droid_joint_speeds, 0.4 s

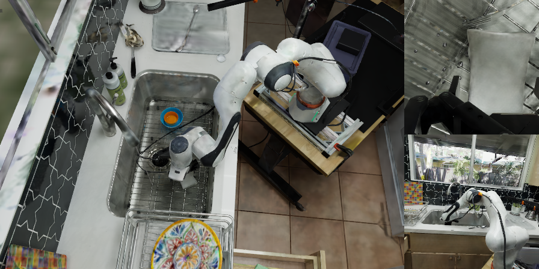R joints -26 48 16 -93 -17 139 -78, 663 -141 55, -1 1 -100, -97 25 2, 87. Camera 951 300 1492, -31 -34 -89, -75 66 0

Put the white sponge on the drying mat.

[0.00, 0.05, -0.01, 0.01, -0.02, 0.04, 0.01, 0.00]
